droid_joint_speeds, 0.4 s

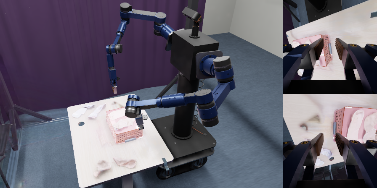R joints -4 47 -89 -76 -61 55, 473 -200 187, 0 24 -97, -3 97 24, 29. L joints 12 41 -75 56 -70 -19, 415 240 188, -24 -33 -91, 11 93 -36, 29. Camera 774 1242 1159, -28 -78 -56, -94 34 0

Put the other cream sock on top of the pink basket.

done
